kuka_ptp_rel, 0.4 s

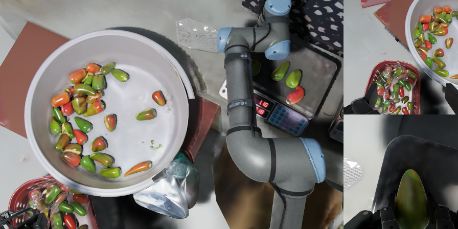R joints -112 -141 -54 -76 90 11, 700 -629 124, 0 0 -100, -56 -83 0, 42. L joints -45 -55 -110 -84 70 41, 380 266 479, 49 1 -87, -1 -100 -1, 88. Camera 245 -100 1609, 21 -8 -97, -37 -93 0

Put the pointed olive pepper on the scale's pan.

R: PTP_REL {A1 0.00, A2 0.15, A3 0.37, A4 -0.57, A5 0.00, A6 0.00}
R: GRIP(76.1)
